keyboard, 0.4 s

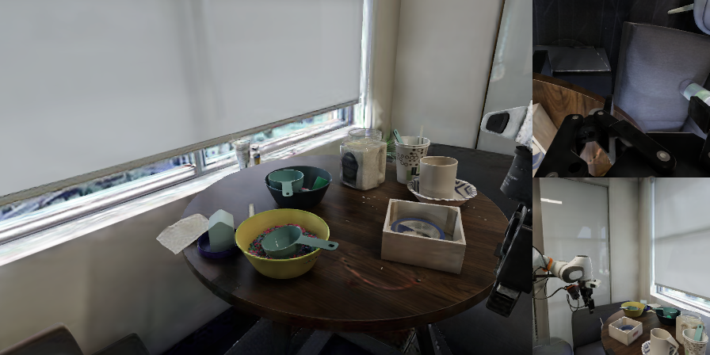R 251 287 295, -22 97 -5, -61 -18 -77, 86. Camera 393, -3 38 92, 100 7 0

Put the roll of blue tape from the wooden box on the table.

> d2 r4 w49 k2 e6 l1 x52
